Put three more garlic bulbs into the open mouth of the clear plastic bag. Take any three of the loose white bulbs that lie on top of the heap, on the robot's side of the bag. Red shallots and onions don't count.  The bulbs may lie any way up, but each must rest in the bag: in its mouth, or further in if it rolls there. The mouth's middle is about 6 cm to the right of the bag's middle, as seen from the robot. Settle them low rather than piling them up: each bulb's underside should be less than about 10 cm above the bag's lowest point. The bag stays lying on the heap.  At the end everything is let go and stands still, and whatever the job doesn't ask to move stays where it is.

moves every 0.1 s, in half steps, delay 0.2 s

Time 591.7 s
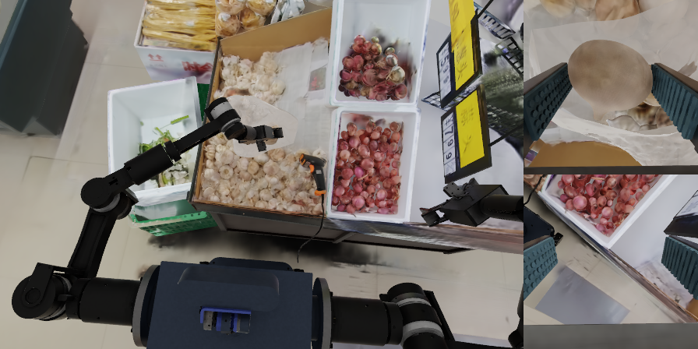C571 R615712302503596529582481554085 L509783382530588537406534494067

L503518502
L503514502
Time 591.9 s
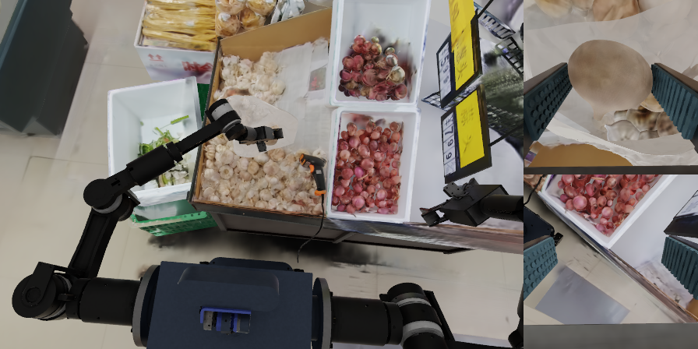C571 R615712302503596529582481554085 L510786382530588537406534495067

L502508501500500500516
L500502500500500500516
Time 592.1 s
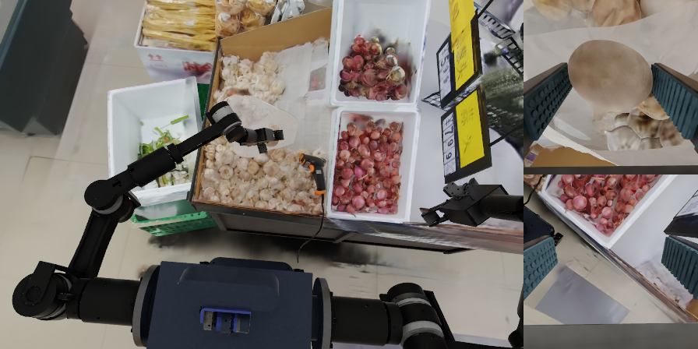C571 R615712302503596529582481554085 L509787383530588537406535494068

L500500500500500500513
L500500500500500500505
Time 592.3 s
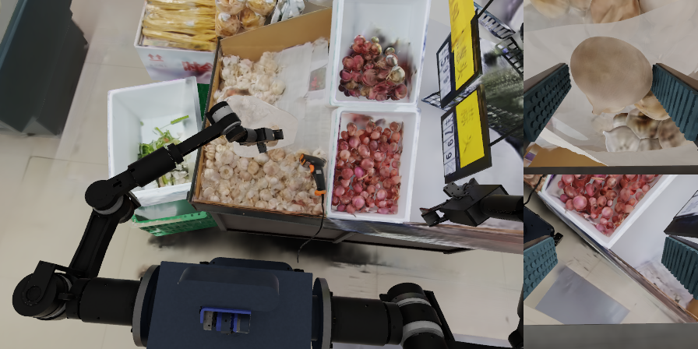C571 R615712302503596529582481554085 L509787383530588537406535494078

hold
hold
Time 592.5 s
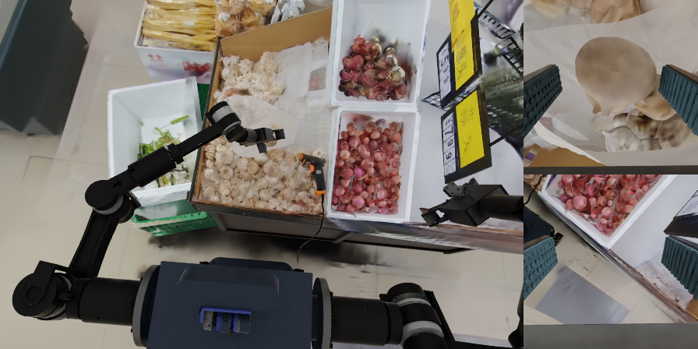C571 R615712302503596529582481554085 L509787383530588537406535494082

hold
L494476494
L490452486
L482436476
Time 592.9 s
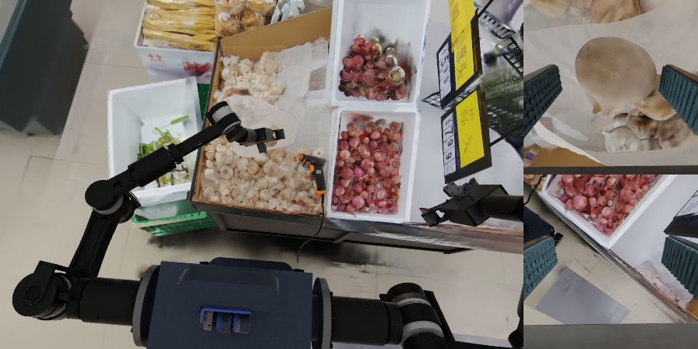C571 R615712302503596529582481554085 L509786381530588536406534495082

L477430465
L476424453
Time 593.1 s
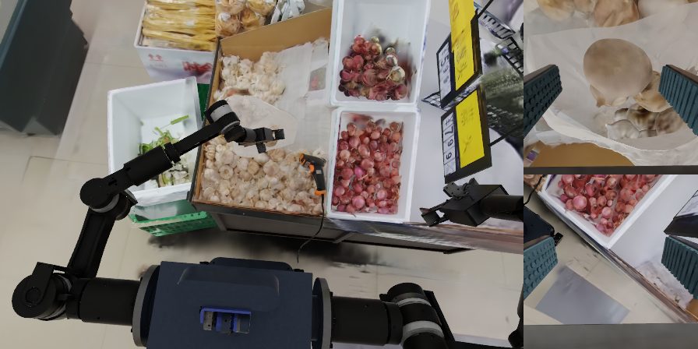C571 R615712302503596529582481554085 L507777378530588537406535495082

L474420442
L476426443
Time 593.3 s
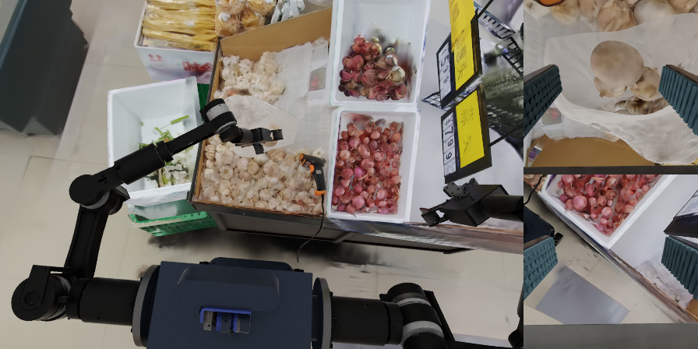C571 R615712302503596529582481554085 L506771374530588537406535494082

L479432449
L487462472
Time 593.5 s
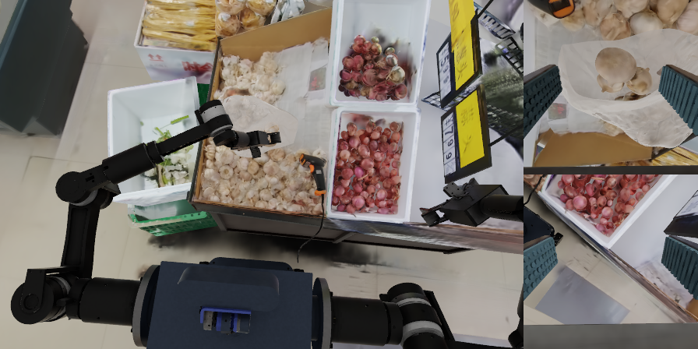C571 R615712302503596529582481554085 L503761366530588537406535495082

L495490497
hold
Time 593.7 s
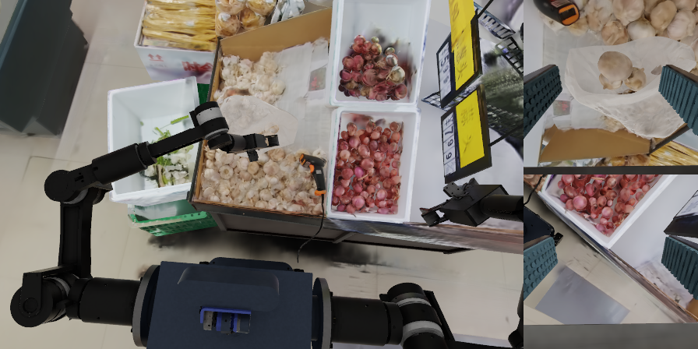C571 R615712302503596529582481554085 L502757363531588537406535495082

hold
hold
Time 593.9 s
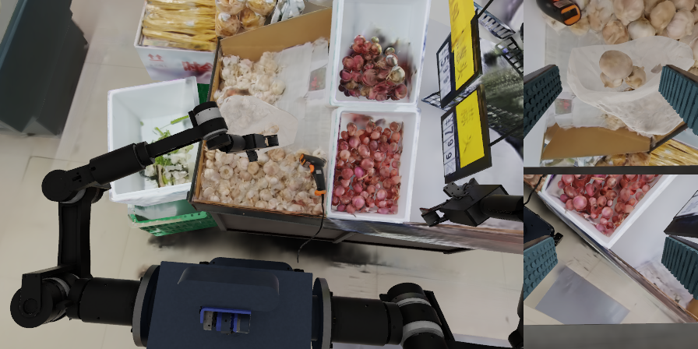C571 R615712302503596529582481554085 L502757363531588537406535495082

hold
hold
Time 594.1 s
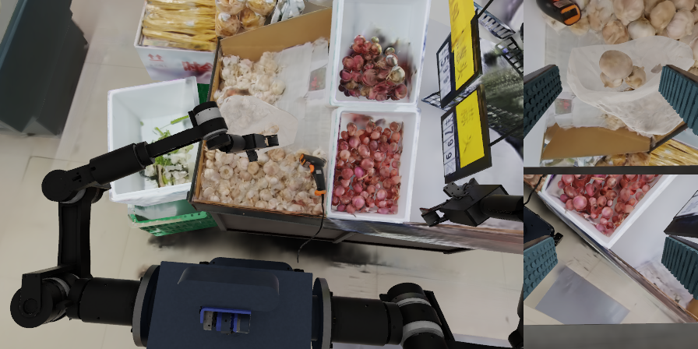C571 R615712302503596529582481554085 L502757363531588537406535495082

hold
hold
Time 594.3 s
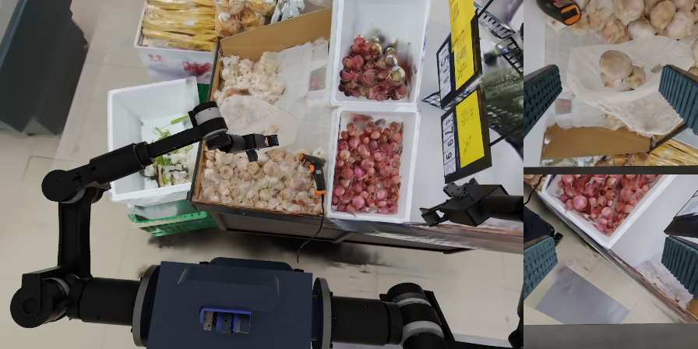C571 R615712302503596529582481554085 L502757363531588537406535495082

hold
hold
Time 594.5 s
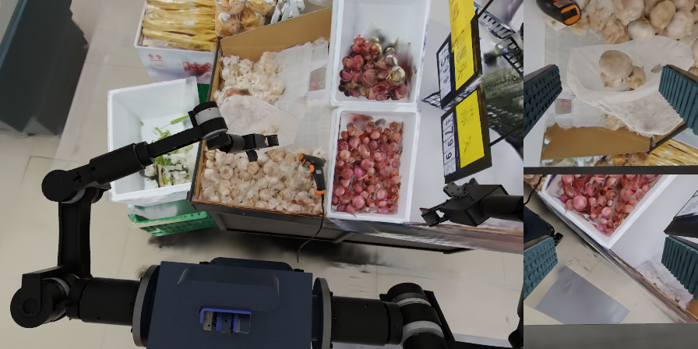C571 R615712302503596529582481554085 L502757363531588537406535495082

hold
hold
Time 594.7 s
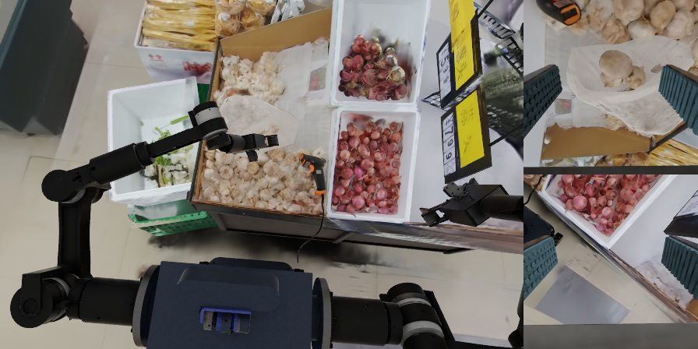C571 R615712302503596529582481554085 L502757363531588537406535495082

hold
hold
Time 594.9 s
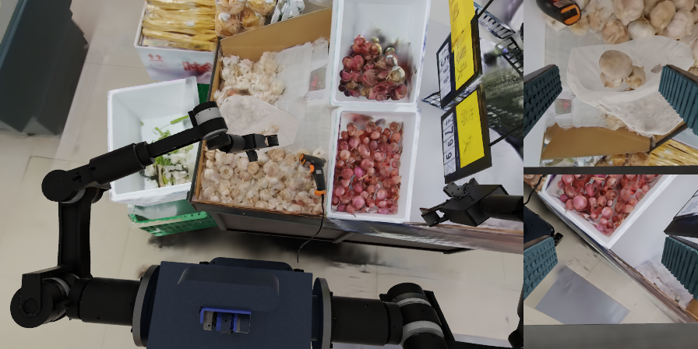C571 R615712302503596529582481554085 L502757363531588537406535495082

done
